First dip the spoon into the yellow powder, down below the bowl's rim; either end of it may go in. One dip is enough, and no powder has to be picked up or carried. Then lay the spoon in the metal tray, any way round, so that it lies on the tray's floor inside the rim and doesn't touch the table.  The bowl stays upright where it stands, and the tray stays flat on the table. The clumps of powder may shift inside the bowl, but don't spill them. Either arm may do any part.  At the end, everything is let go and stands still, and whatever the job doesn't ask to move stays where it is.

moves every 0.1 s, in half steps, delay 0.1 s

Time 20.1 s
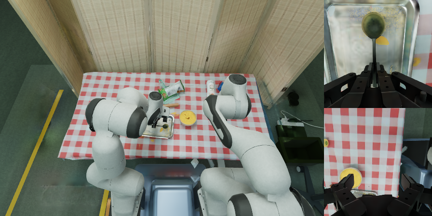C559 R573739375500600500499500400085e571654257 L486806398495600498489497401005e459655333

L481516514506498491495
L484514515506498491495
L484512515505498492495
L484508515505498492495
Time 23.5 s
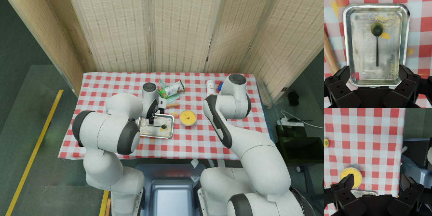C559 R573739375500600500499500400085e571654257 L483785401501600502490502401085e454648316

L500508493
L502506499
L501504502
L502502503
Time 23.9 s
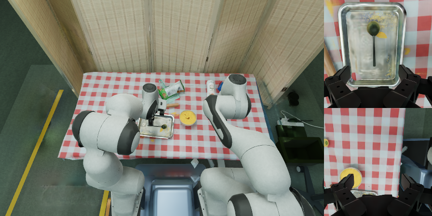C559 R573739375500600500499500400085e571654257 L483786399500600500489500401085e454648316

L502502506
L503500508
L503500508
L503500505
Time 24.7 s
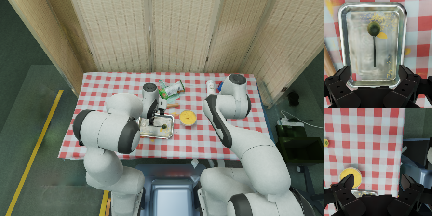C559 R573739375500600500499500400085e571654257 L483786400500600500489500401085e454648317

hold
hold
hold
hold
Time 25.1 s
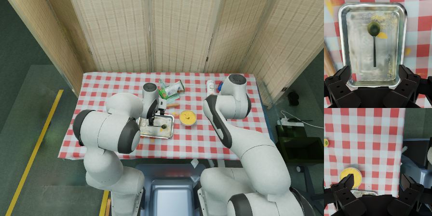C559 R573739375500600500499500400085e571654257 L483787400500600500489500401085e454648317

hold
hold
hold
hold
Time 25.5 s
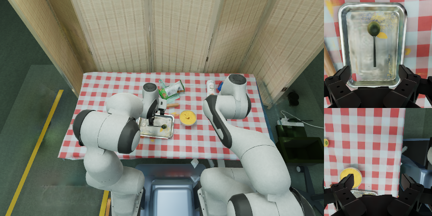C559 R573739375500600500499500400085e571654257 L483787400500600500489500401085e454648317

hold
hold
hold
hold
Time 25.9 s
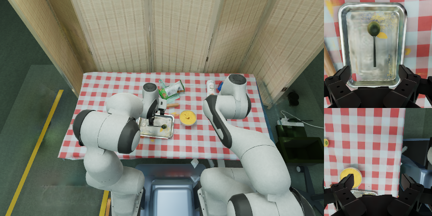C559 R573739375500600500499500400085e571654257 L483787400500600500489500401085e454648317

done
